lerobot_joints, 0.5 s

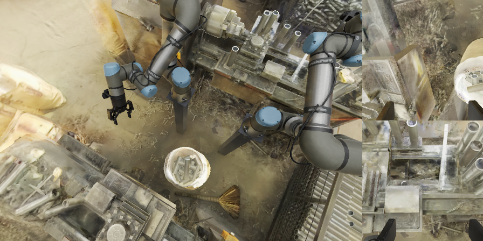R joints -73 -54 -112 -79 83 16, 370 -339 1333, 46 -1 -89, -1 -100 1, 88. L joints 71 -80 -137 -27 115 88, -404 445 1101, -51 -25 -82, 85 -26 -45, 88. Camera -538 -6 2007, 30 16 -94, 47 -88 0
{"right_j1.pos": -72.5, "right_j2.pos": -54.0, "right_j3.pos": -111.9, "right_j4.pos": -78.9, "right_j5.pos": 82.8, "right_j6.pos": 16.2, "right_grip.pos": 100, "left_j1.pos": 70.6, "left_j2.pos": -79.6, "left_j3.pos": -136.7, "left_j4.pos": -27.0, "left_j5.pos": 115.1, "left_j6.pos": 87.5, "left_grip.pos": 100}

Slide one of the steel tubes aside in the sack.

{"right_j1.pos": -72.5, "right_j2.pos": -54.0, "right_j3.pos": -111.9, "right_j4.pos": -78.9, "right_j5.pos": 82.8, "right_j6.pos": 16.2, "right_grip.pos": 100, "left_j1.pos": 80.3, "left_j2.pos": -90.0, "left_j3.pos": -135.4, "left_j4.pos": -20.3, "left_j5.pos": 111.8, "left_j6.pos": 104.7, "left_grip.pos": 100}
